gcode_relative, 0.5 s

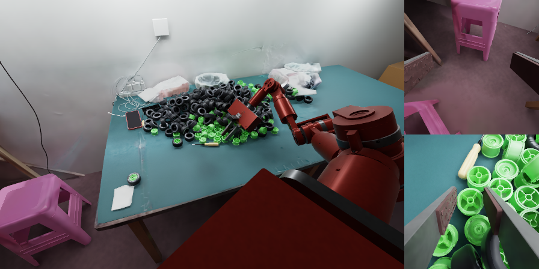R 487 -542 36, 20 61 -77, 95 -33 -1, 31. L 549 409 -122, 76 2 -65, 2 -100 -1, 94. Base. Head -42 42. Camera 96 -39 611, 55 -50 -67, -67 -74 0

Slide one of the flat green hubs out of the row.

T1 G91 G1 X-24.1 Y23.4 Z28.7 A-0.2 B-0.2 C-0.1 S0.0
